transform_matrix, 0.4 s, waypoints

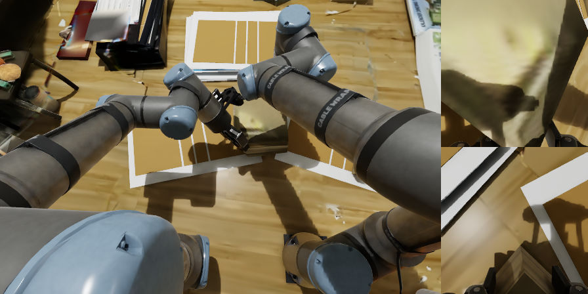R 562 -180 77, 5 -14 -99, -70 -71 7, 61. L 340 -37 84, -28 -57 -77, -56 -56 61, 46. Camera 82 4 753, 35 4 -94, 5 -100 -3
right matrix: 0.711 -0.702 0.047 0.562 -0.691 -0.710 -0.137 -0.180 0.130 0.065 -0.989 0.077; gripper: 0.061
left matrix: 0.779 -0.562 -0.277 0.340 -0.604 -0.557 -0.569 -0.037 0.165 0.611 -0.774 0.084; gripper: 0.046

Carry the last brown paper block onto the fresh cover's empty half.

right matrix: 0.527 -0.850 0.014 0.540 -0.841 -0.523 -0.138 -0.365 0.124 0.061 -0.990 0.077; gripper: 0.021
left matrix: 0.612 -0.683 -0.399 0.363 -0.771 -0.403 -0.494 -0.179 0.177 0.610 -0.773 0.085; gripper: 0.006
